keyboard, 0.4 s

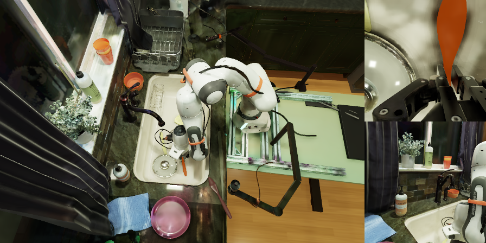R -15 1424 455, 2 99 -14, 98 0 18, 14. Camera 1221, -1 89 45, 100 1 0

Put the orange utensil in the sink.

> d2 r1 z15
